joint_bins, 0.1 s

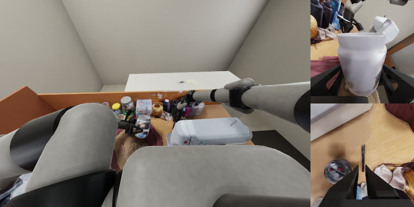R joints -58 18 -85 -49 -26 -42 -51, 456 -109 48, -22 8 -97, 36 93 0, 17. L joints -9 76 -41 -107 58 2 -68, 345 147 144, -7 -97 -22, -78 -8 62, 86. Torso joints 659. Base. Camera 63 62 653, 70 -1 -72, -1 -100 0

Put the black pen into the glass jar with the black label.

131 125 132 135 124 128 128 89 128 128 128 128 128 128 128 129 128 128 128 128
